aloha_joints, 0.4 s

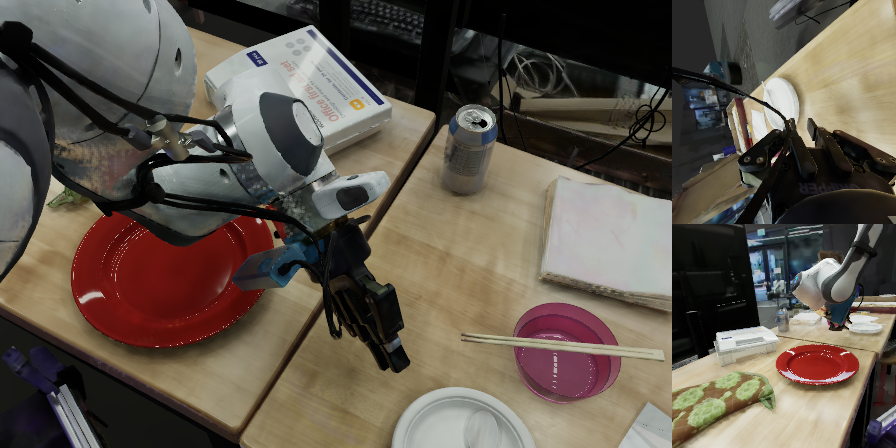R joints 19 2 2 -142 -50 109 54, 402 -28 56, -4 -78 -62, 0 62 -78, 27. Camera 142 -252 719, 39 48 -78, 78 -63 0
[0.335, 0.036, 0.028, -2.486, -0.874, 1.900, 0.942, 0.30]

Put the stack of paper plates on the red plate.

[0.324, 0.037, 0.028, -2.481, -0.899, 1.902, 0.961, 0.30]
